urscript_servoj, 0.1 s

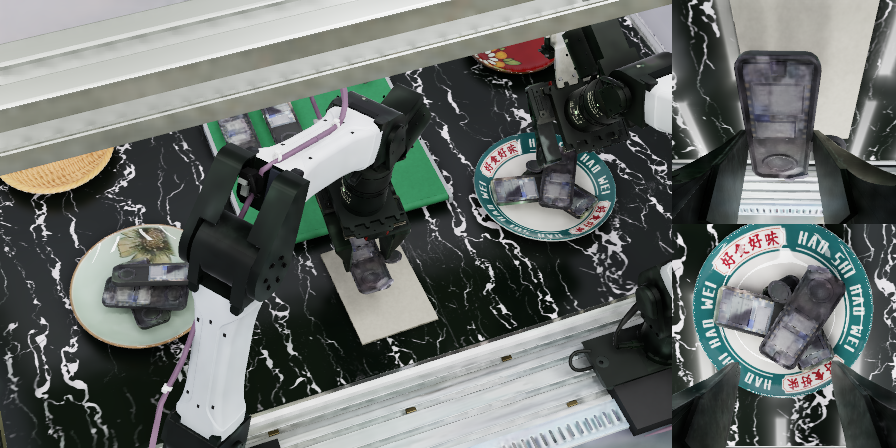R joints 7 66 47 -37 3 5, 267 -278 127, 56 0 -83, 1 -100 1, 64. L joints -52 110 85 -60 -9 -51, 222 26 81, 17 2 -98, 0 -100 -2, 47. Camera -522 323 1198, 57 -20 -80, -33 -94 0
servoj([0.1190, 1.1447, 0.8161, -0.6526, 0.0489, 0.0873]) # right
rq_move(68) # right
servoj([-0.9078, 1.9258, 1.4901, -1.0476, -0.1537, -0.8921]) # left
rq_move(118) # left

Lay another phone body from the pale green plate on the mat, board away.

servoj([-0.9467, 2.0159, 1.4566, -0.9329, -0.1465, -0.9533]) # left
rq_move(253) # left
